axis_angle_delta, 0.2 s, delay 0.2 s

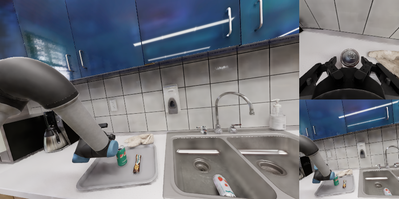R 675 219 78, 74 17 -65, 23 -97 0, 85. Camera 47 -309 429, 97 22 -11, 20 -97 -14

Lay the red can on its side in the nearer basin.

position: 0.2 0.0 -0.3; rotation: 0.06 -1.00 -0.04 0.4; gripper: 2.9
